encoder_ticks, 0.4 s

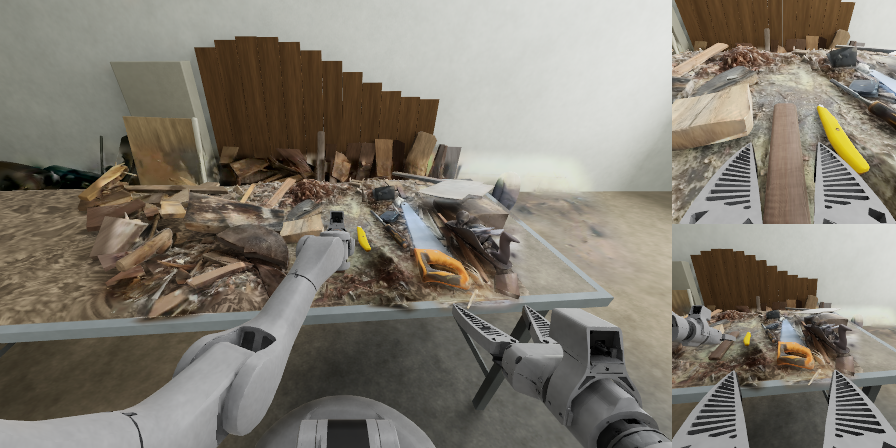R joints -144 5 9 -167 6 -24 7, 213 -262 194, 93 -1 -36, -1 -100 -2, 119. L joints 42 -12 18 -66 -12 39 24, 635 18 36, 83 -3 -56, -3 -100 0, 80. Base. Camera -114 23 605, 83 0 -55, 0 -100 0
412,2106,2146,151,2112,1773,2124,119,2527,1913,2248,1291,1912,2486,2327,80,0,0,2048

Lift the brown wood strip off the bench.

412,2106,2146,151,2112,1773,2124,119,2483,1933,2284,1394,1859,2414,2334,81,0,0,2048
